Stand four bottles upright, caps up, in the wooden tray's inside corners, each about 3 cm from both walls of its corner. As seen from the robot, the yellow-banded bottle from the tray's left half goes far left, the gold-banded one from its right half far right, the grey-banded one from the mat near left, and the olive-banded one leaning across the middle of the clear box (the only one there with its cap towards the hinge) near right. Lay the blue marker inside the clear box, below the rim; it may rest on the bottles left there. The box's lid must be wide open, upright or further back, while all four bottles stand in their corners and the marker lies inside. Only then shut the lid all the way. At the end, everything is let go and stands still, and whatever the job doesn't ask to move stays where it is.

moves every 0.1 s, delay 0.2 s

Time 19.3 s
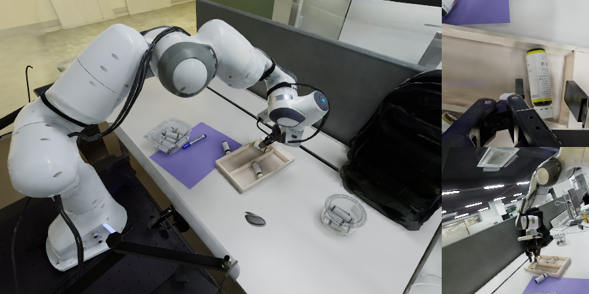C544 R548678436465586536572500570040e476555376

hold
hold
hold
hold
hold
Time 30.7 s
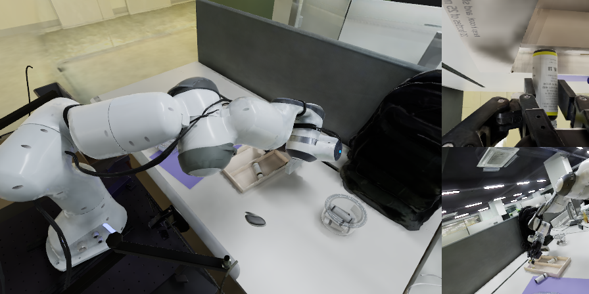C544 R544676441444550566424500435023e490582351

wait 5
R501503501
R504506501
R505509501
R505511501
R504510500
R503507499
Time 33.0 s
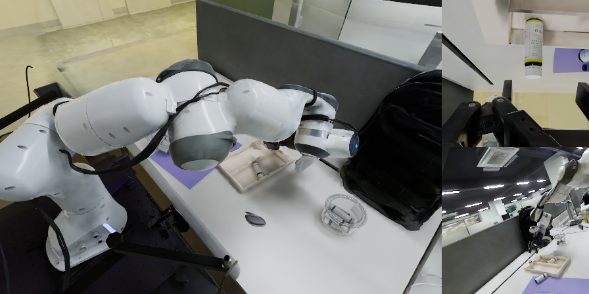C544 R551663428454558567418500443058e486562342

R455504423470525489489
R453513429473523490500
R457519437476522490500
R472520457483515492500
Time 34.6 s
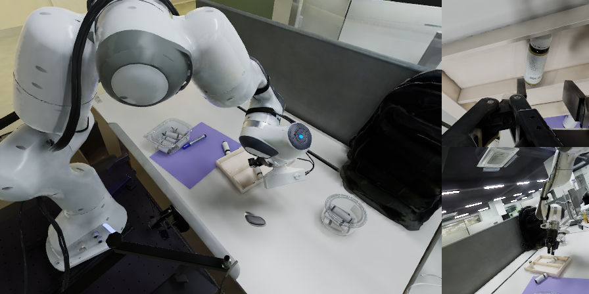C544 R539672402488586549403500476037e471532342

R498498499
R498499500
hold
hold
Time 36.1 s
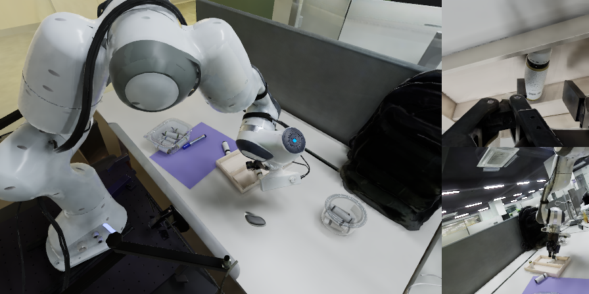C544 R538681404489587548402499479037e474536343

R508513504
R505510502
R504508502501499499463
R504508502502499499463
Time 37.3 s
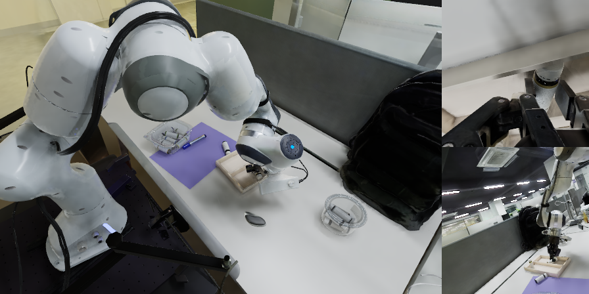C544 R538684404489587548402499479023e476539343

R503506502
R503506502
R503506502
R503506502
R503506502
R503506502
R503506502
R503506502
R503506502
R500496501
R497485499
R500462501502509506490
R503440502502519511490
R512430507503534523490
R519428511503545531490
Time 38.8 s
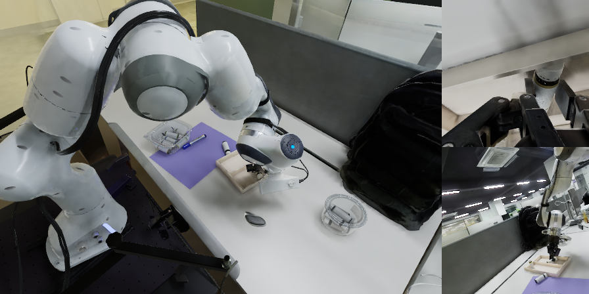C544 R539681405490586550401497486023e475537343

R519443511503552538490
R518460510503554542490
R514476509503554546490
R513485510503554548490
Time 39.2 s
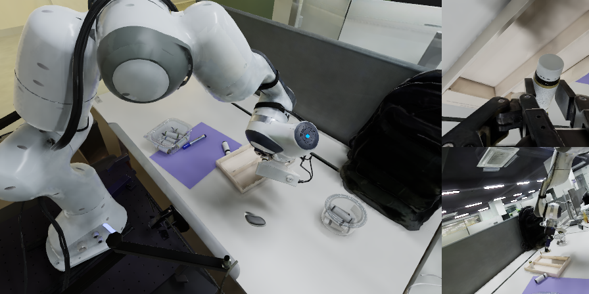C544 R546664408490581558412466532023e471532343

R515490511503553550490
R517493512503551551490
R519495513503550552490
R520496513503548554490
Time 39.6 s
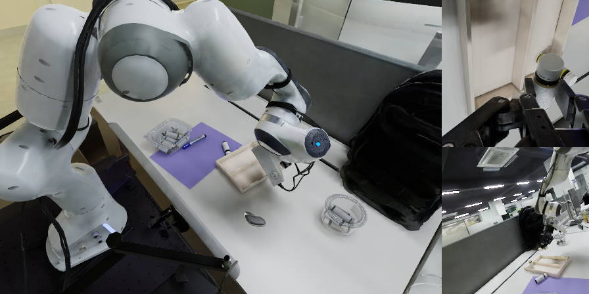C544 R550661410489573567465434566023e472533344

R520496513503547556490
R520496513503545557490
R520496513502544558490
R520496513502542560490
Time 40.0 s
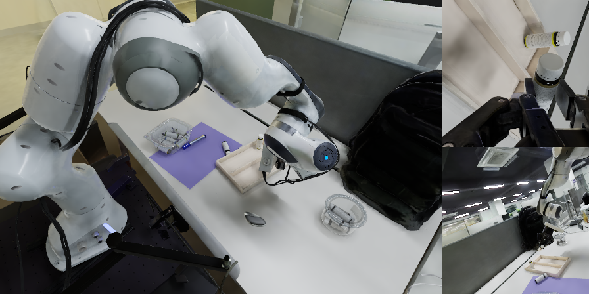C544 R555661412488565575536432564023e476538345

R520496513502540561490
R520497513503538562490
R516511511503529551490
R512525509502521539490
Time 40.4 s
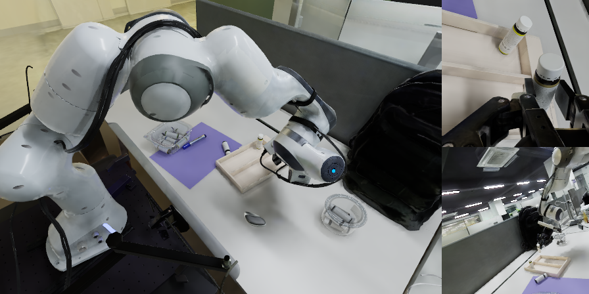C544 R560661415487555582588469535023e480545346

R507532506502512524490
R504532506501506515490
R503524505501502509490
R504516504501501507490
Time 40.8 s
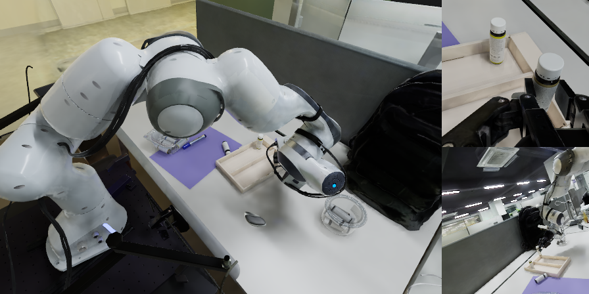C544 R562670416487551585598495518022e484553346

R503508502501500505490
R500503501501500505490
R499499500501500504490
R499496501501500504490
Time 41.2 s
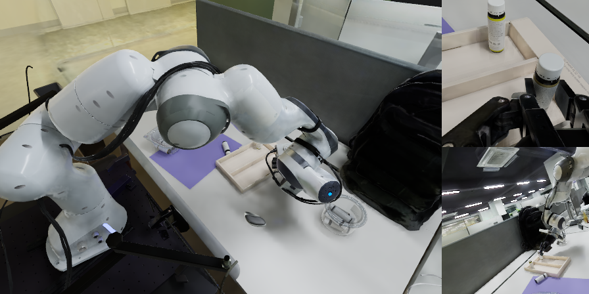C544 R562676417487550585599497517022e486559346

R500494501501500504490
R500494501501500504490
R500494501501499504490
R499494501501499504490
R499495501501499503490
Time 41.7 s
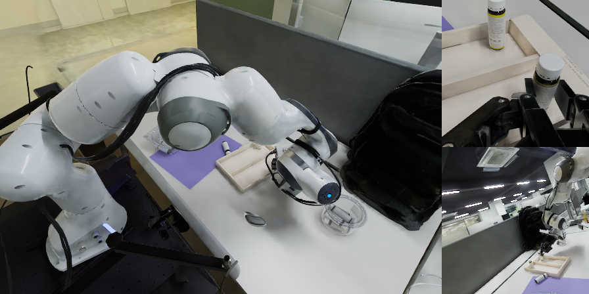C544 R562676417487550586599498517022e486559346

R499497501
hold
hold
hold
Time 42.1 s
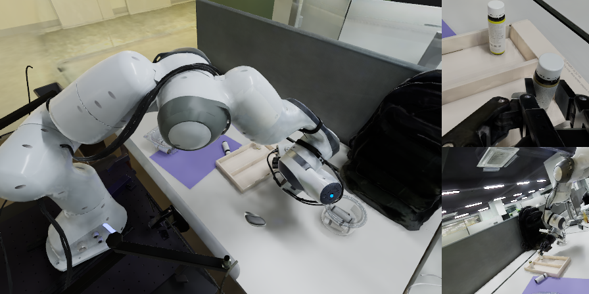C544 R562675417485549586599500517022e486560346

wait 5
R503503500498500500490
R506506500496500499490
R506508500496500499490
R504511500496500499490
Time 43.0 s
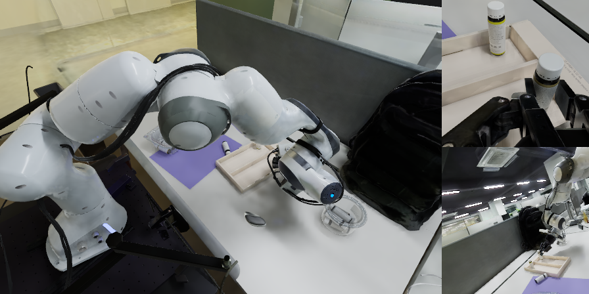C544 R563675417485549586599500517022e486560347

R502510500497500500490
R500509499
R500507498498500500528
R500505498498500499528
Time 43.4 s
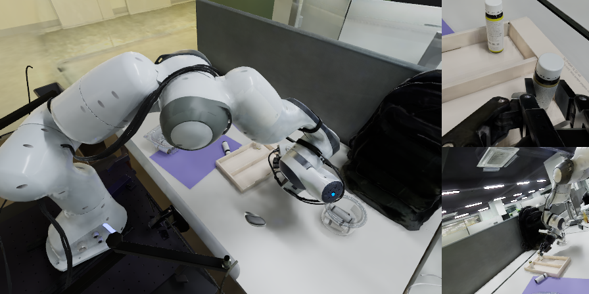C544 R563677417485550585598501517022e487561348

R499493488498500499538
R498483478498500499530
R497461470498499496522
R494441465499497494513
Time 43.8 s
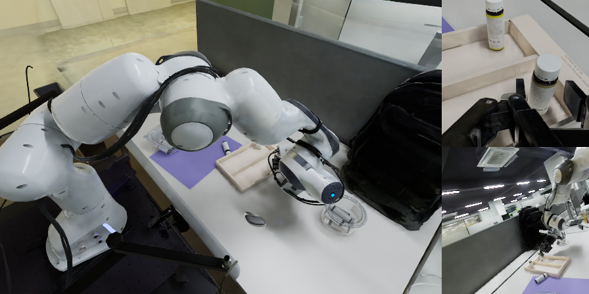C544 R563677416485550585598501517047e486560347

R479443476499486477500
R462453489499475461500
R447473504499466450500
R440490513499462445500
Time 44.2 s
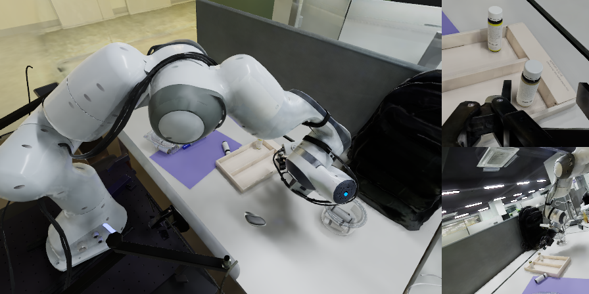C544 R564663409486552584595483526061e483551345

R438500516499460443492
R439504515498458443492
R441503513498456443493
R444501511498455443500
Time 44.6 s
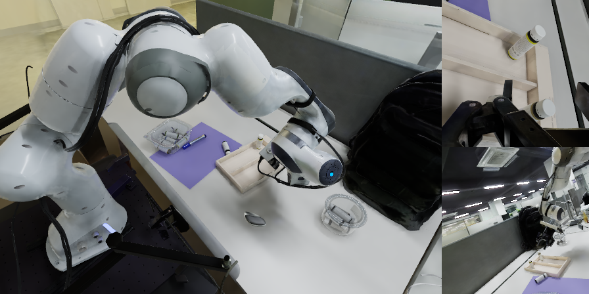C544 R551661415484558580556439556052e476540347

R445499510498454444500
R445498509498453445500
R445499508498451446500
R446499508498450447500
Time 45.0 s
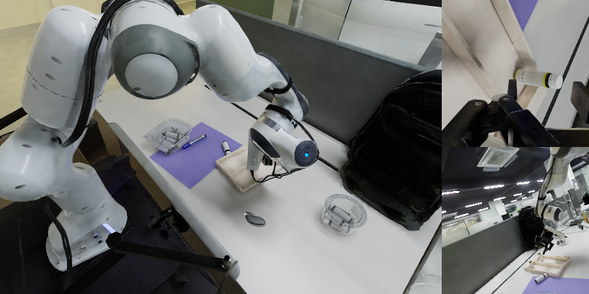C544 R538662422484566574489425565052e471533349

R447499507498449448500
R448500507498448449500
R448500506498446450500
R449501506498445450500
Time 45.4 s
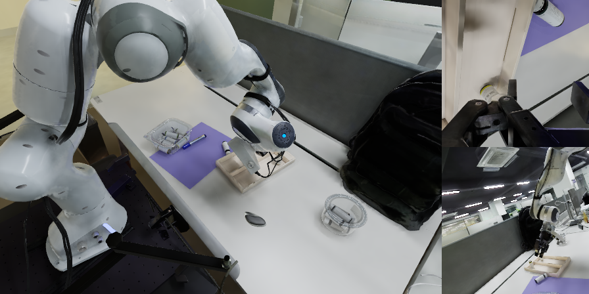C544 R525663428484572567427445541052e466528352

R452508505498448454500
R455515505498451458500
R470520503497466471500
R485523501497480482500
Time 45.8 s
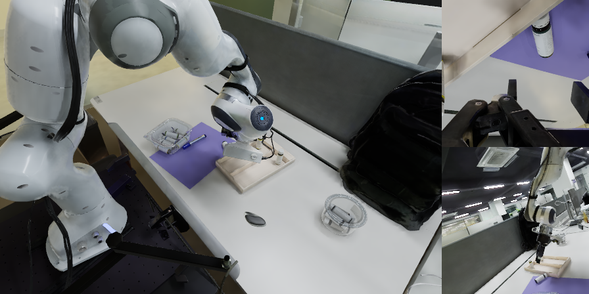C544 R512666434484578560401484495052e462525355

R495518498498490489500
R500514496499494493500
R502508495499496494500
R503505496499498495500
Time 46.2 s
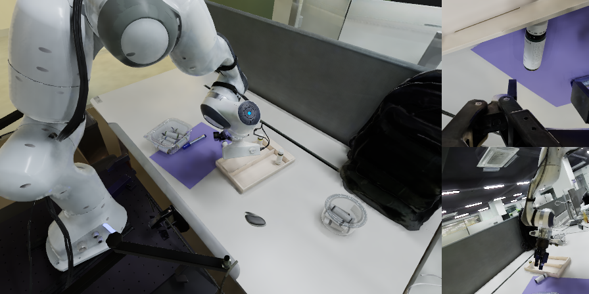C544 R507670435484581557402496479052e462526357

R503503496499498495500
R502502495499498495500
R500502496499498496500
R498501497
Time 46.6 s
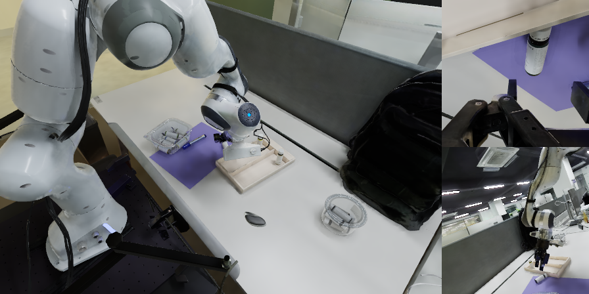C544 R508671435486582556402498478052e463526357

R497501498
R497500498
R498499498
R499499499
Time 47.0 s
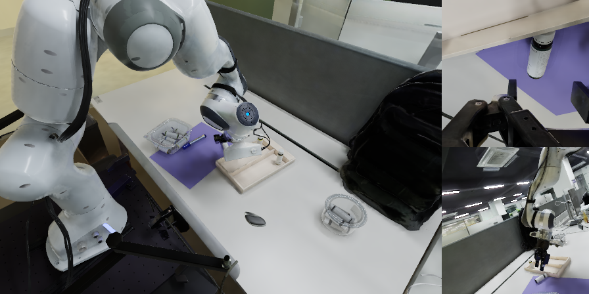C544 R508672435487582555403500477052e463527357

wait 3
R502510504
R504522508
R504531510501501501500
R504538512
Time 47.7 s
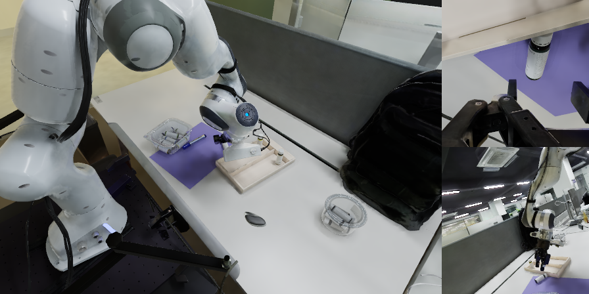C544 R508673434487582555403500477052e465528357

R505537513
R506533512
R507524512
R507517511
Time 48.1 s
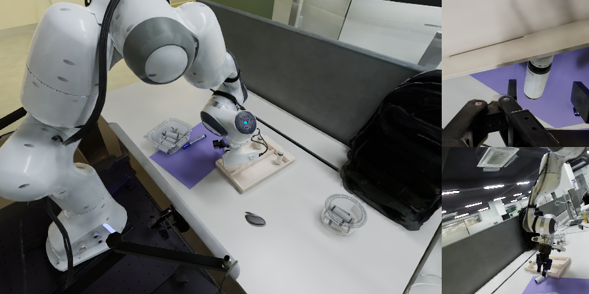C544 R507682435486582555403499477052e470533357

R505510507
R502506503
R501504502500500499460
R501503502500500499460
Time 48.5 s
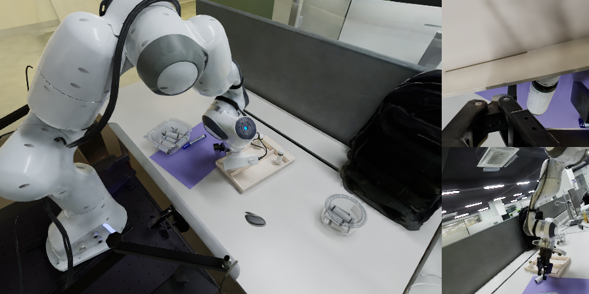C544 R507685436486582556403499478052e473537357

R501503502500500499460
R501503502500500500460
R501504502500500500469
R501504502500500500477
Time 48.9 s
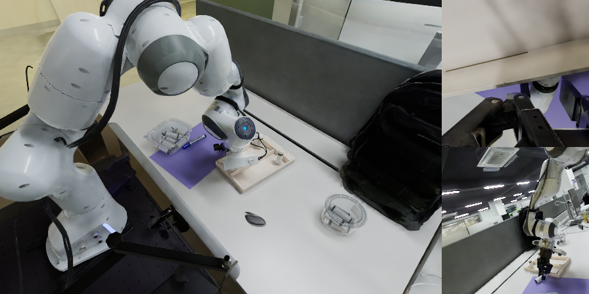C544 R507685436487582556403500477023e473537357

R501504502500500500478
R501504502500500500478
R501504502
R501504502
R501504502
R501503502
R501503502
R501503502
R501503502
R501503502
R501503502
R501503502
R501503502
R501503502
R499492499
R496482497
R496463491493500499490
R496444484487501498490
R496435475477500496490
R492431468470500495490
